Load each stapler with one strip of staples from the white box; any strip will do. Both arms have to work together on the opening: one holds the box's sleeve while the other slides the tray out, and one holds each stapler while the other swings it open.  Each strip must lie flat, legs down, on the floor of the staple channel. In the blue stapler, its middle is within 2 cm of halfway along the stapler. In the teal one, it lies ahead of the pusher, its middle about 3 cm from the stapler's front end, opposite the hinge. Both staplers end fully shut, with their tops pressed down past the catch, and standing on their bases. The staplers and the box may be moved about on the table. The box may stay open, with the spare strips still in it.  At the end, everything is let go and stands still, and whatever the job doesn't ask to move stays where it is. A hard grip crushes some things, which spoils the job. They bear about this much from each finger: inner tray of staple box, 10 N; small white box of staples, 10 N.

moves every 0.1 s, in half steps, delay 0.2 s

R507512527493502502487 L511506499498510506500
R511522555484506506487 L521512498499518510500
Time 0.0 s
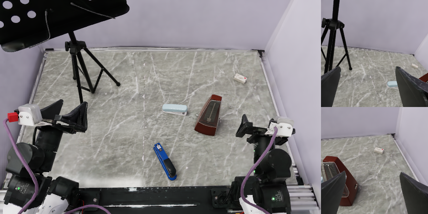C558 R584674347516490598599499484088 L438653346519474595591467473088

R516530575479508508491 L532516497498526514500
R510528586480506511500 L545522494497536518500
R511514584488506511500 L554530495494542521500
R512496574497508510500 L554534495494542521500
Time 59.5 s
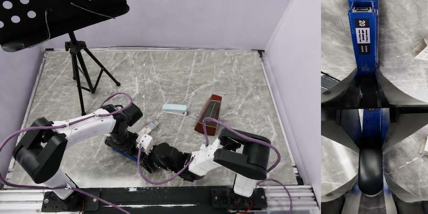C558 R484738335421546540545500589034 L475734338500600502544498590025

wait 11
L498482501
L491466504
L485450508
R502504501 L480438511
R504508499 L471432514
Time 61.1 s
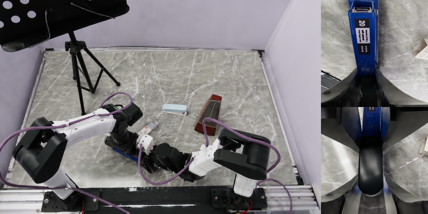C558 R483737335420545540545500589035 L475733338500600501544499590025

R507512498498498493490 L464430517
R501504498 L455434518505498497500
L453442520
L450452521
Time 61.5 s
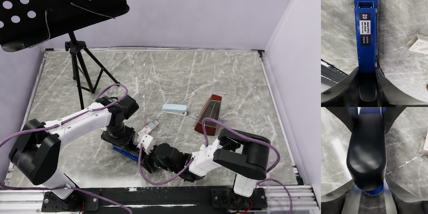C558 R484738335421546541546500589035 L472726340501600500544500590025

L446456522
L443464525506500502500
L440468526508500502500
L455476520508500502500
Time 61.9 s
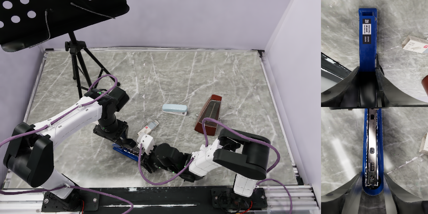C558 R484738335421546541546500589035 L467720342502600499544500590025

L455482518507500504500
L458486517507500504500
L455488518507500504500
L462490516507498504500
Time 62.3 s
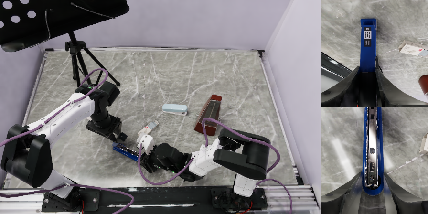C558 R484738335421546540545500589035 L461718345503600499544500590025

L467492513509498505500
L471494513508500507500
L469496514507500506500
L467496513507498506500
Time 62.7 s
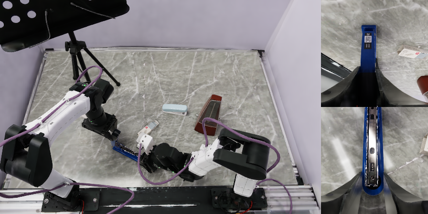C558 R483738335421546540545500589035 L457717347503600499544500590025

L465498515507498506500
L469498514507498506500
L474498509507500506500
L482498505505500506500
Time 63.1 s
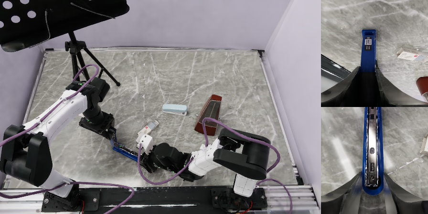C558 R483738335421546540545500589035 L455717348503600499544499590025

L484498504505500506500
L486496504505500504500
L486498504505500504500
L489498503505498504500
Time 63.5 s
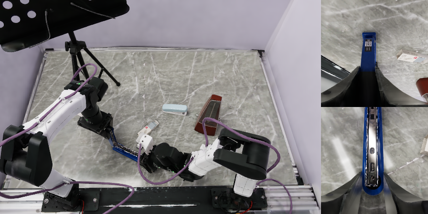C558 R483738335421546540545500589035 L453717348502600500544499590025

L491496502
L496496501
L498496499
hold
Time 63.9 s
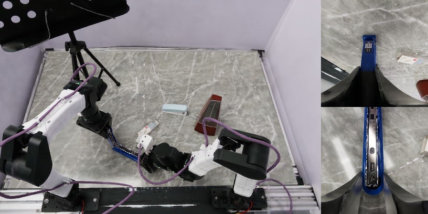C558 R483738335421546540545500590035 L452718349501600500544499590025

hold
hold
hold
hold
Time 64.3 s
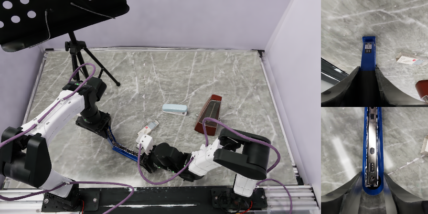C558 R483738335421546539544500590035 L451717349500600502543498590025

hold
R502502501500502500520
R502502501500502500520
R502502501500502500517
hold
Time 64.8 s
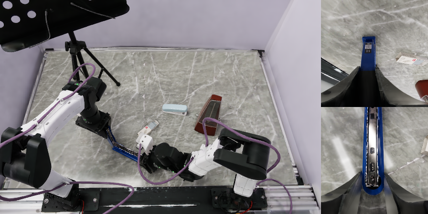C558 R483738334420546539544500590044 L451717349500600502543498590025

L502504499
L502504499
L502504499
R526474491 L502504499
R548446477500500500500 L502504499
R576444482499504498491 L502504499
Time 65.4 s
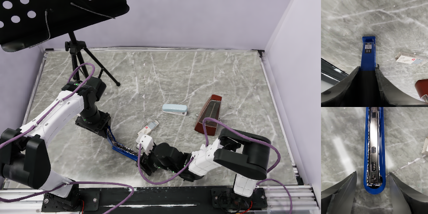C558 R483738334420547539544500590053 L451717349500600503543497590025

R578440496499506504491 L502504499
R569444514500508508493
R543460517500506508500
R543458519499506510500
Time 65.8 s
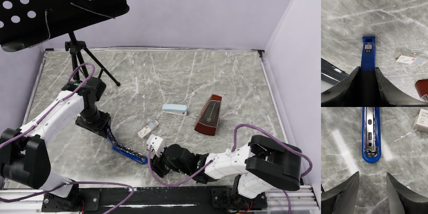C558 R495734330424552538545500589045 L451717349500600503543497590025

R541450518501504513500
R557444520500504515500
R561436528502506515500
R561438528501504513500
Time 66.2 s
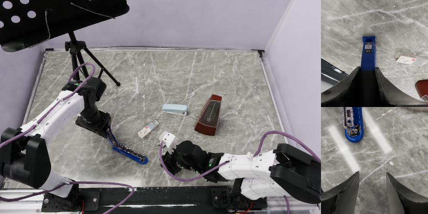C558 R509733333429557542552502585044 L451717349500600503543497590025

R560448524500500506500
R561452528499498504500
R558446531501496504500
R549436539505494506500
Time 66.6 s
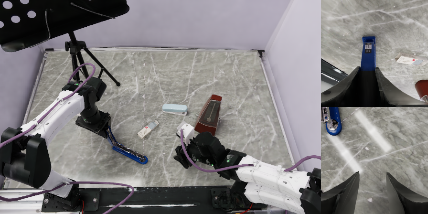C558 R520728337432556547560506580044 L451717349500600503543498590025

R523418559508492509500
R498406579512492510500
R485406587514490510500
R457420592516492511500
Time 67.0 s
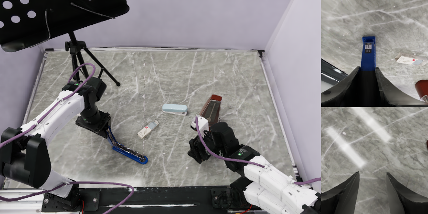C558 R535726342439564547568511573044 L451717349500600503543498590025

R434434591518494511500
R413434598521498512500
R395434603523502513500
R415428592529504517500
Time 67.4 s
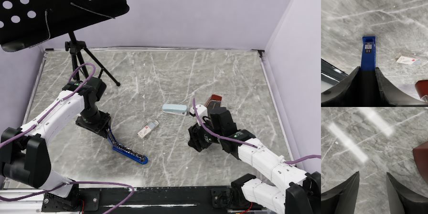C558 R534725350442570542569515571044 L451717349500600503543498590025

R411430593530508517500
R406434594528512518500
R415434586528508518500
R404440587528510518500
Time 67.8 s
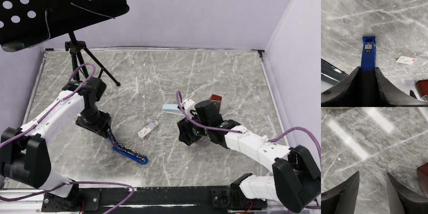C558 R525726356445573541571514569044 L451717349500600503543498590025

R400442586525512520500
R382446593525512520500
R399442583525510522500
R426438568527508522500
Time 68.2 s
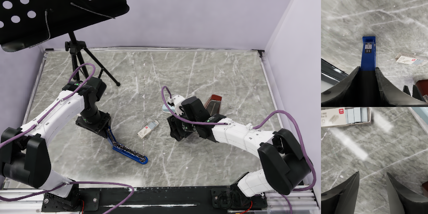C558 R517728361449575542574513566044 L451717349500600503543498590025

R424436568525508522500
R408440573525508522500
R393446575523508521500
R400454567522508519500
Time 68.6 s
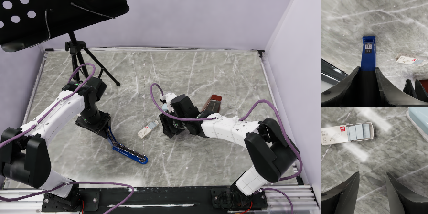C558 R512730364452576544577513563044 L451717349500600503543498590025

R416450561521506521500
R431450557523504521500
R443454552524502524500
R449458548525500522500
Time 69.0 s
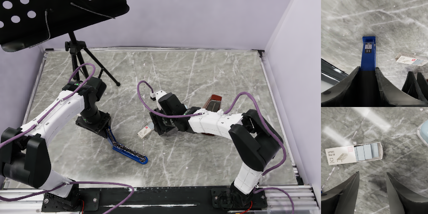C558 R502733368454577545579512560044 L451717349500600503543498590025

R449460546525500522500
R452464542523498521500
R455468539521498521500
R456472535521498521500
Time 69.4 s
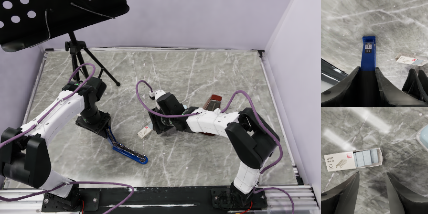C558 R501734370455576547580512559044 L451717349500600503543498590025

R459472534522498519500
R461468533520498518500
R461464533520498518500
R460460532520496518500
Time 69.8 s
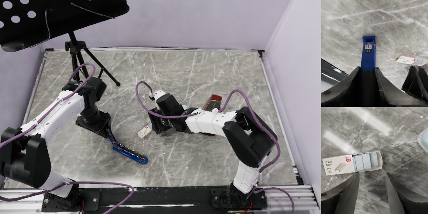C558 R501735371454575547580512558044 L451717349500600503543498590025

R460460532520496518500
R462460531520496518500
R463462529518496518500
R468464526516498515500
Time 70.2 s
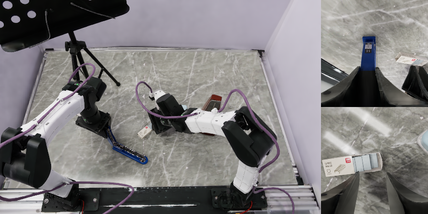C558 R500735371454574548580512558044 L451717349500600503543498590025

R473470521513498512500
R480476517510498509500
R486482513508498507500
R491488510505498504500
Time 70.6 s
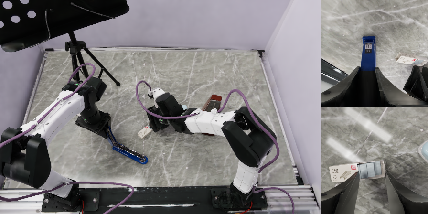C558 R497733373450570551579513559044 L451717349500600503543498590025

R494492507
R497494503
R499496502
hold
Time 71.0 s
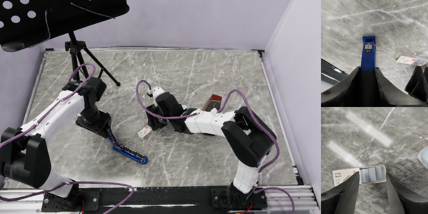C558 R496731375448567553579513560044 L451717349500600503543498590025

hold
hold
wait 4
R501510496494504500460
R502518494491508504460
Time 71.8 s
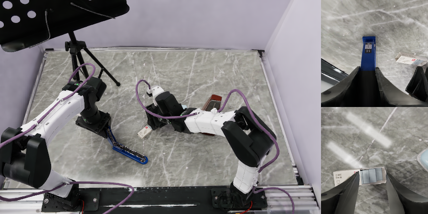C558 R495731375448567553578513561044 L451717349500600503543498590025

R500522494486512504468
R500526494486514506500
R498524493486514504500
R498522493486512506500
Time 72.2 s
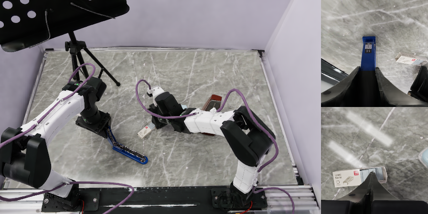C558 R495732375449568552580515559000 L451717349500600503543498590025

R498522493486512506500
R495520494488512507500
R497514495490510505500
R499510498493508504500
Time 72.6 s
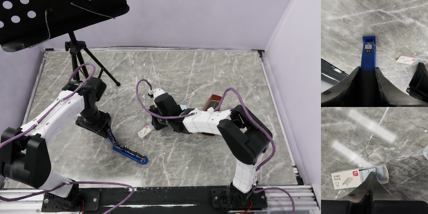C558 R495735374450570551582519554000 L451717349500600503543498590025

R499510496495506503500
R499510496496504501500
R499510496496504501500
R499510496
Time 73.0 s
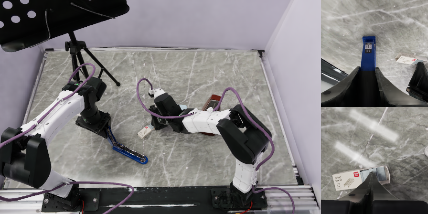C558 R495735374450570551583521552000 L451717349500600503543498590025

R501510496
R501510496
R504510495
R504510495
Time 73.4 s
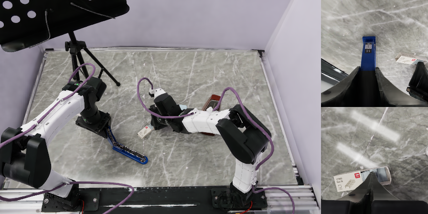C558 R495735374450570551583523550000 L451717349500600503543498590025

R504510495
R504510495
R504508495
R507510496505488489500
R513510499513478483500
R516510503520470475500
R519512506523466469500
R519512506520474475500
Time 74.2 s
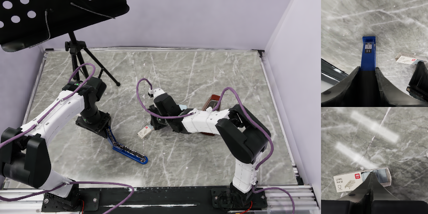C558 R494735374449569551581520554000 L451717349500600503543498590025

R520512504512482481500
R520512504506490485500
R518510503503496488500
R518510501503498490500
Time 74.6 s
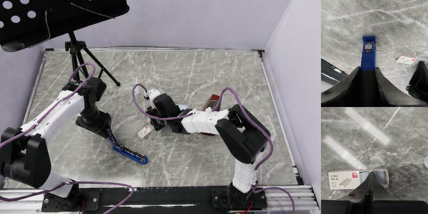C558 R494735375447569550575510565000 L451717349500600503543498590025

R518510501501500490500
R515492504504500495500
R511474505506502500500
R511474505
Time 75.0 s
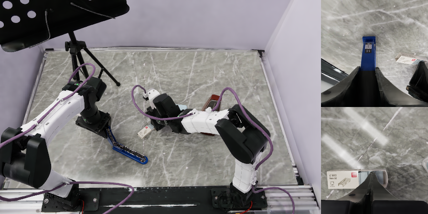C558 R494735375447569550574507567000 L451717349500600503543498590025

R508474502
R510476503
R508476502
R506474500506502500518
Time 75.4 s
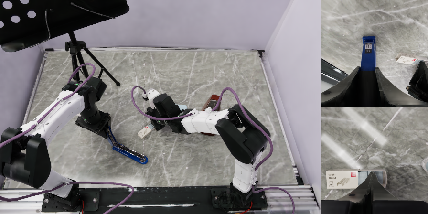C558 R494735375447569550573506568000 L451717349500600503543498590025

R505474497507500498518
R504474495509500496516
R499472496511498497500
R497472497511498499500
R495472496510498501500
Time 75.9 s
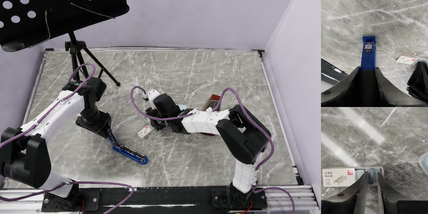C558 R496736375450570551574503568017 L451717349500600503543498590025

R494472498507500504500
R494472498505500506500
R494472498505500506500
R494474498505500506500
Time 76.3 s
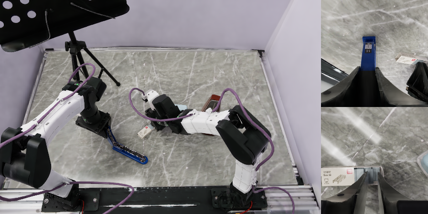C558 R496735375451570552573500568017 L451717349500600503543498590025

R489474501506500508500
R489478503506500508500
R490486505504500507500
R492492506503500505500
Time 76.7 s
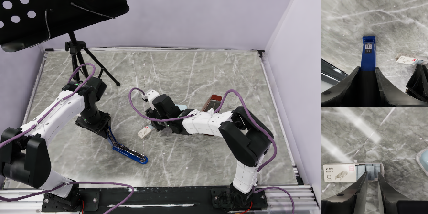C558 R497734374452570552573500568017 L451717349500600503543498590025

R494494507
R494496507
R494498505
R497500503
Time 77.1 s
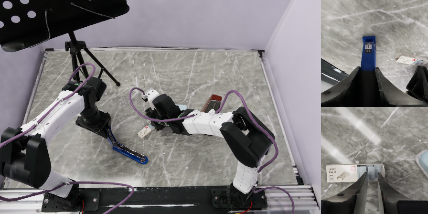C558 R496732374451569553573500568017 L451717349500600503543498590025

hold
hold
hold
hold
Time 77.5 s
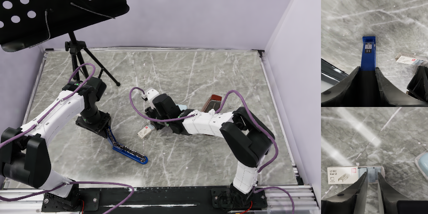C558 R495732374450568554573500568017 L451717349500600503543498590025

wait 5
R501510498496502501482
R499516496493506502482
R499520496491508502490
R500526494489510501500
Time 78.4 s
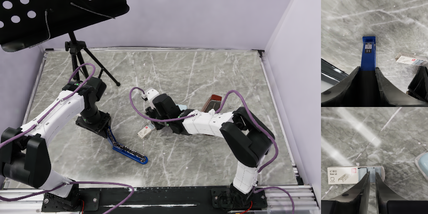C558 R495732374450568554573500568005 L451717349500600503543498590025

R501526496489508501500
R500528494489508501500
R500528494489508501500
R499524496491508502500
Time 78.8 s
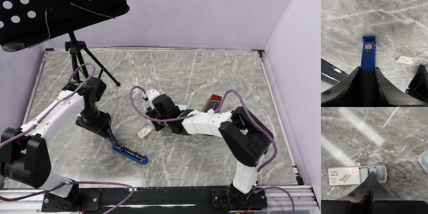C558 R495733374450568553575503566000 L451717349500600503543498590025

R501522496492506500500
R501516498494504498500
R501514498
R501512498
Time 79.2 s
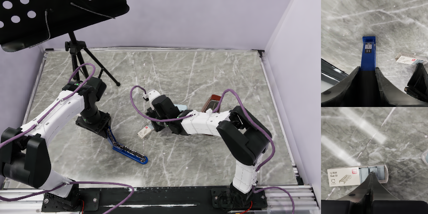C558 R495735373451570552577506563000 L451717349500600503543498590025

R501512498
R501510498
R500508500
R500508500
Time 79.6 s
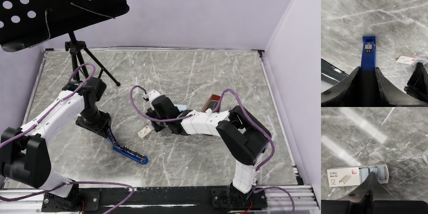C558 R495735373451570552577507563000 L451717349500600503543498590025

R501508498
R502508499
R503508497
R503508497
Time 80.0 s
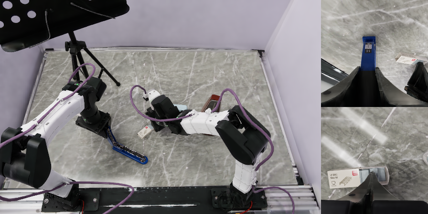C558 R495735374451570552578507563000 L451717349500600503543498590025

R506508495
R506508495
R506508495
R509508498505490489500
R512506501513480483500
R513506504519472476500
R517506507523466471500
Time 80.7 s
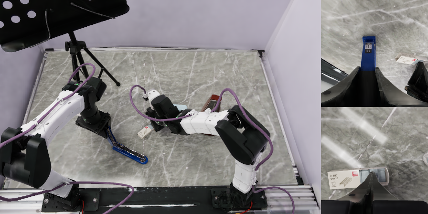C558 R495735374451570552578507563000 L451717349500600502543498590025

R517508505519472476500
R513506504513480483500
R512508501508488488500
R510508501505494491500
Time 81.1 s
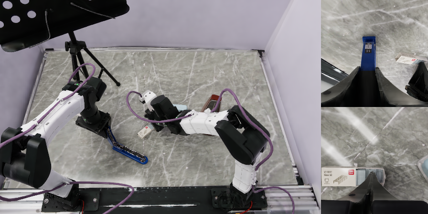C558 R495735375451570552569495572000 L451717349500600502543498590025

R511506499502496492500
R511506499502496494500
R508488502504498499500
R503470503507498504500
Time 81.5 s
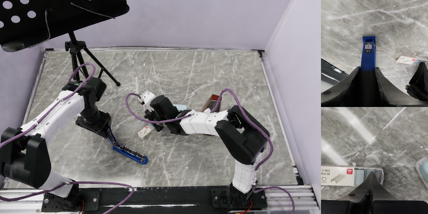C558 R495735375451570552566491574000 L451717349500600502543498590025

R503470503505500504500
R504472501505500506500
R503472503505502506500
R504472501505502506500
